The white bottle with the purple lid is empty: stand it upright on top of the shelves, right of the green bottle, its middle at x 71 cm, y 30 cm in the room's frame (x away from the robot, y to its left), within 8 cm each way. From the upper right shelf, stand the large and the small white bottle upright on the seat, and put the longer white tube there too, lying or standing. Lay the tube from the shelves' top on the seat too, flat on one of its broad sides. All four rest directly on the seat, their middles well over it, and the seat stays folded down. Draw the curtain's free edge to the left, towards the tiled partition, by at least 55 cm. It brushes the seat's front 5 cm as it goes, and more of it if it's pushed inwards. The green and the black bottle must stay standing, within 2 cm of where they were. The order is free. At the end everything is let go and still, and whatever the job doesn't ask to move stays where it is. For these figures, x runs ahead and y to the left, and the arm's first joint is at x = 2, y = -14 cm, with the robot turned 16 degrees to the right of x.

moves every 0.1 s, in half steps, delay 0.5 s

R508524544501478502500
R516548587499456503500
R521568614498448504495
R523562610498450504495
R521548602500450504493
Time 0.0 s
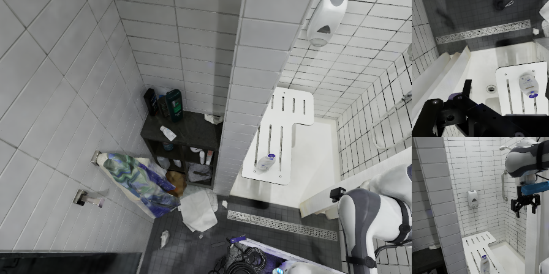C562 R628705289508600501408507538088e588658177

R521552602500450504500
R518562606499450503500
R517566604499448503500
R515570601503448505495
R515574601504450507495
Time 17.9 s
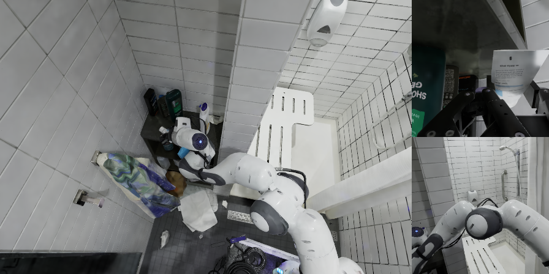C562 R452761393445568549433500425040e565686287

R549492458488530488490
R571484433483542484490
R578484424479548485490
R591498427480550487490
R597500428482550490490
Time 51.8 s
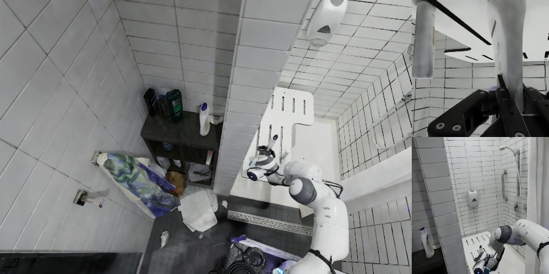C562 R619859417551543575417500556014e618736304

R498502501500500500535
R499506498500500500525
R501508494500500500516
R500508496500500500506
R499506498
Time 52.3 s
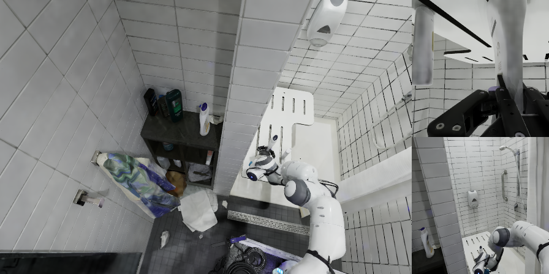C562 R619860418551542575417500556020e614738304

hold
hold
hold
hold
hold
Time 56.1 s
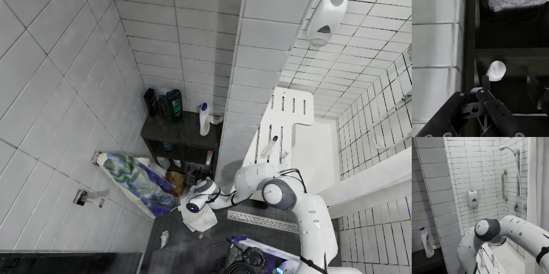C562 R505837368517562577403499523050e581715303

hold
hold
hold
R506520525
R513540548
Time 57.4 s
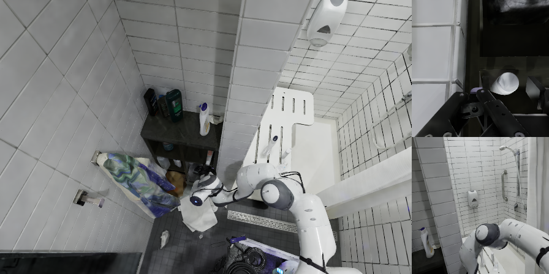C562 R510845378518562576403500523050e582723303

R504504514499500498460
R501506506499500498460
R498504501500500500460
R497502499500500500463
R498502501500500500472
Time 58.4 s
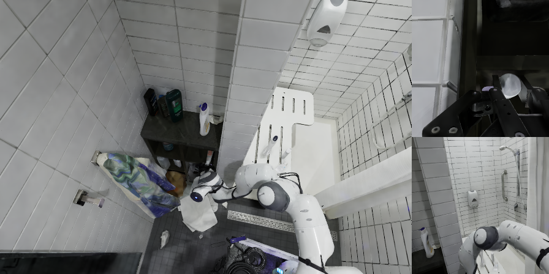C562 R510847383518562576403500523027e579724303

R482472441
R484478444500498500490
R493486469
R500492493
R505498504e494492499
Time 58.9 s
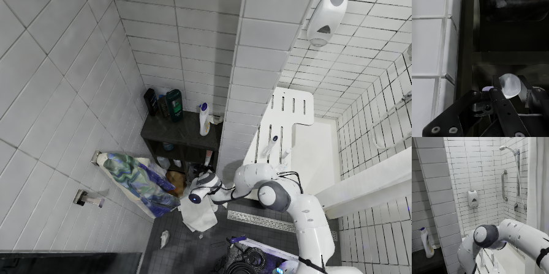C562 R507843378518562576403500522027e579721303

hold
hold
hold
hold
hold
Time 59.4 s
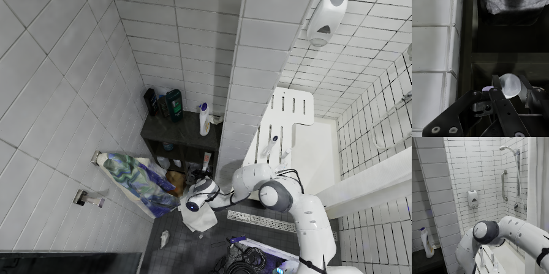C562 R504840370517562577402500521027e578716302

hold
hold
hold
hold
R488498470
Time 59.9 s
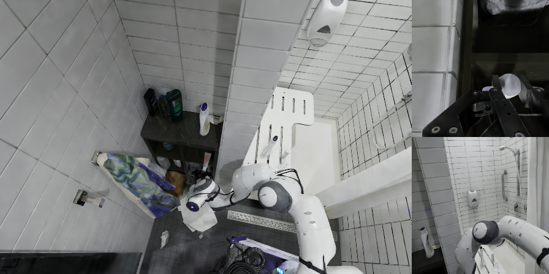C562 R504839370517562577402500521027e577715302

R477496439496500500490
R475492398494500501490
R482490384491502501490
R521500379488506503490
R549506385483508503490
R587512409482510504490e548458510
R607514429481512507490e565460514
R617520454483512506490
R620524461485512507490
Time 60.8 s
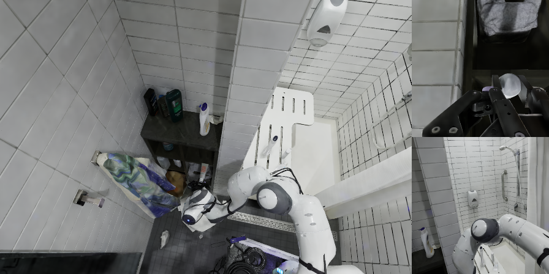C562 R500839348516567573402500522027e576711301

R622526481488512507490
R621528491490510506490
R619530514493510504490
R615534526495512503490e596518504
R606538545499510503490e594532503
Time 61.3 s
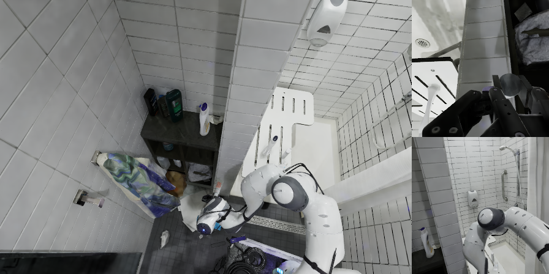C562 R525844328521578559405501532027e588702303

R602540555501510502490
R595544570504508500490
R583540581508508498490e555544497
R579542583508508498490e555552497
R589546579505508497490
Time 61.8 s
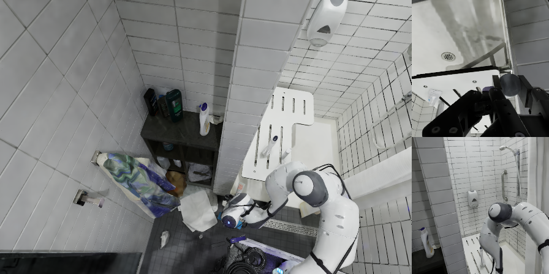C562 R557852330525582551410501544027e608701304

R592544584505508497490
R581540589507508496490
R573544589509510495490e527564495
R576546589509512495490e526572493
R571544600509516495490
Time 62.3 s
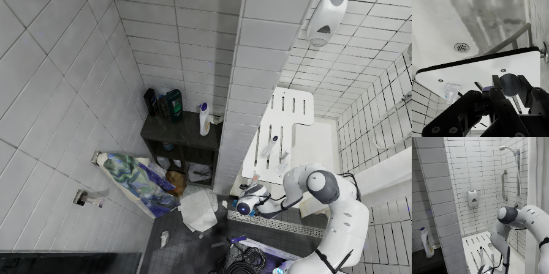C562 R583862348532579552415500552027e625710303

R559538607512518493490
R530536594511516491490
R515542570506516491490
R508540540504510495490e448556504
R507536526e456540501
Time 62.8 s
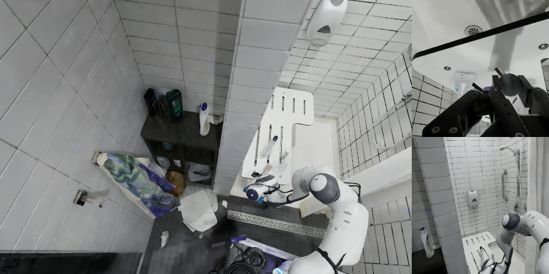C562 R607872370542574553421500561027e631724302

R501528509
R499524503
R501516497
R500508500e482504502
R500504500500502500519e479498504
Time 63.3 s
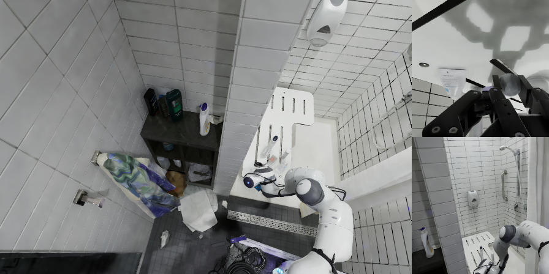C562 R615881389552567553429500571027e624740302

R499504498500502500519
R497506499499500498519
R503506498499500498512
hold
hold
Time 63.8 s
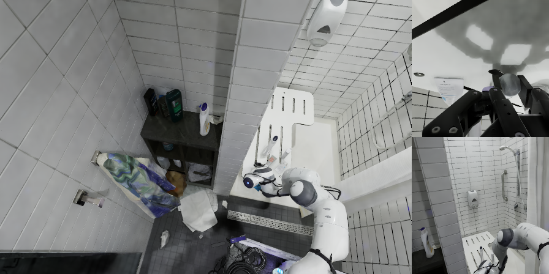C562 R615884389552567553429500571027e620743302

hold
hold
hold
hold
hold
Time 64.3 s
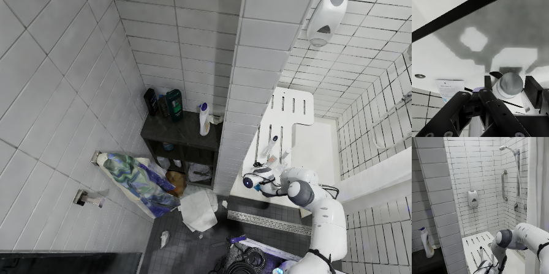C562 R615885389553567552430500571046e618742303

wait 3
R486476481499494503500
R474454462498490504500
R500418439494488506500
R537400430491488508500
R574402429488488512500
R588408434488488512500
R588416441490490511505e592398448
R581416441489492509505e583404440
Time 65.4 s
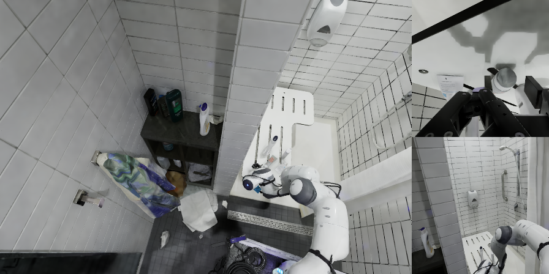C562 R611879385549568554426500568046e621734303

R582412442489494509505
R583410444489494509500
R578406447493498507500
R577406446491502505500
R574404445493506504500
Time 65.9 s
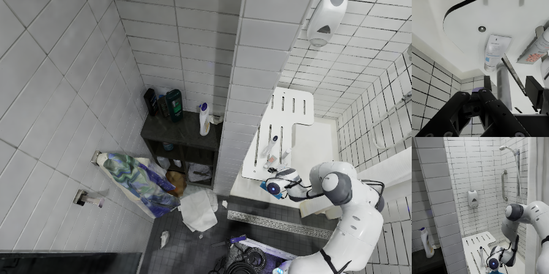C562 R631856369539577550420500561049e638703297

R572400446494510506500e500414427
R569398448495514503500e486418428
R566398447495518503500
R560392453498522501506
R558390453500524500506
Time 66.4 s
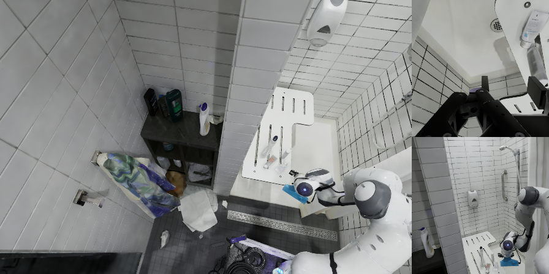C562 R653833356533583544420500560052e647679280

R558390450499524498505
R557390448499524498500
R554390450499522498500
R549390451501520497500
R549390451500518496500
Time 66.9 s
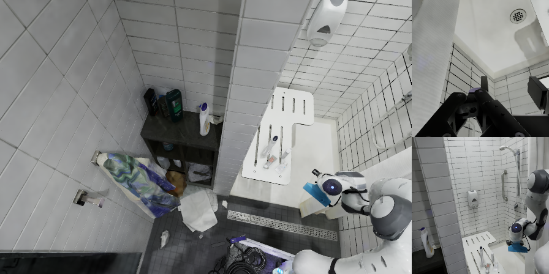C562 R672805345538585537431499573056e641659263

R550390448501516494500
R547392447501514494500
R546392448503514493500
R538410458501512494500
R530426465500508496500
